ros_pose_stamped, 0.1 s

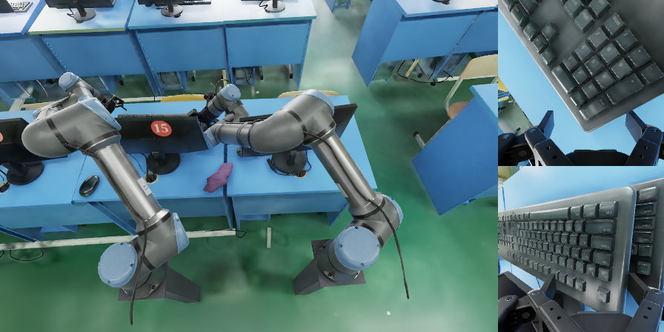R 674 195 95, 9 64 -76, -1 -77 -64, 88. L 787 597 77, 18 -24 -95, -73 62 -30, 88. Camera -163 -34 1091, 51 -2 -86, -6 -100 -2
right_pose: {position: {x: 0.6744, y: 0.1951, z: 0.0953}, orientation: {x: -0.939, y: 0.018, z: -0.040, w: 0.342}}
right_gripper: {position: 0.0876}
left_pose: {position: {x: 0.7866, y: 0.5972, z: 0.0772}, orientation: {x: -0.411, y: 0.899, z: -0.151, w: 0.033}}
left_gripper: {position: 0.0876}

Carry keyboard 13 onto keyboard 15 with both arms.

right_pose: {position: {x: 0.6724, y: 0.2052, z: 0.0807}, orientation: {x: -0.936, y: 0.016, z: -0.040, w: 0.350}}
right_gripper: {position: 0.0875}
left_pose: {position: {x: 0.7877, y: 0.5984, z: 0.0578}, orientation: {x: -0.410, y: 0.898, z: -0.154, w: 0.030}}
left_gripper: {position: 0.0875}
